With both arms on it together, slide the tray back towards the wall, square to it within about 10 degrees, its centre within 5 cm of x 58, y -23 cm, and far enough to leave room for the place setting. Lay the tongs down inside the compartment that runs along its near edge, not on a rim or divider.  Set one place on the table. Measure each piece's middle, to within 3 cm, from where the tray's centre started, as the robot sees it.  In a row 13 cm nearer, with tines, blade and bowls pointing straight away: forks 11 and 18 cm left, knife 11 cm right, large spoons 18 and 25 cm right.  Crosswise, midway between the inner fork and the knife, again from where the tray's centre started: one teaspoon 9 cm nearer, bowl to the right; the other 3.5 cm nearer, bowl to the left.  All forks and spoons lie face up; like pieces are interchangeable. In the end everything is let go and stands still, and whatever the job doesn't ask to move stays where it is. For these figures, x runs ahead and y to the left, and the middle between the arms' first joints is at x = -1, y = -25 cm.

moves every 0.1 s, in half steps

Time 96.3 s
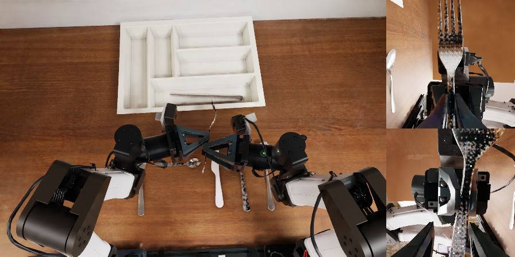C569 R507681307401500513500600501035 L509684314597501524500400502009

R530510496493500498500 L492494499503502503493
R560508491 L483498496502502509493
R584504485 L478492492506502511493
R571500482 L463478489517502517493
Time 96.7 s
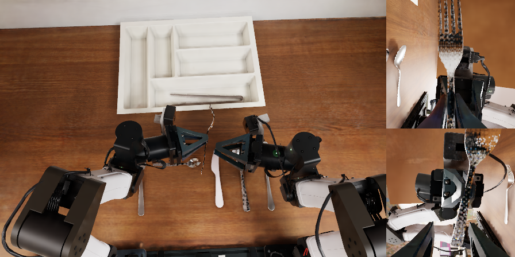C569 R516682307401501516500600498035 L507688314597510523507401512009

R550502482500494497500 L450480487521504522493
R530504483499494496500 L444472486529506525493
R523500486506496495500 L446468488536508525493
R516496492513496494500 L443470488539510528493
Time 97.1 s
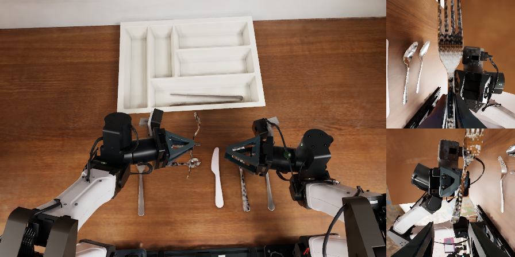C569 R521683305401504513503599490035 L498690311593528522524405519009

R516494497515498493500 L441472489538510531493
R515488506521498493500 L433474491541510534493
R516482510526500494500 L427478493543510540493
R516484510525500495500 L419484497543510545493
